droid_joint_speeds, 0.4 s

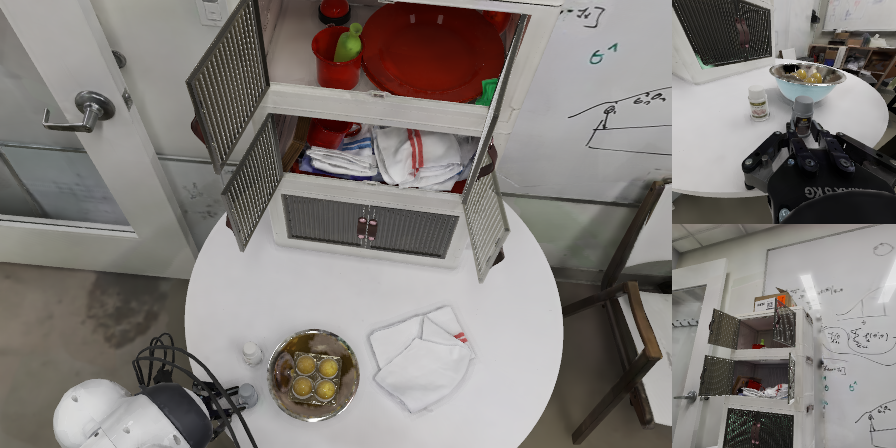R joints 58 84 6 -81 -65 97 -13, 365 275 27, 56 -76 -33, -80 -60 2, 32. Camera 120 6 1315, 49 10 -87, 21 -98 0

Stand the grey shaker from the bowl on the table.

[-0.01, -0.01, 0.01, -0.02, -0.01, 0.00, 0.01, 1.00]
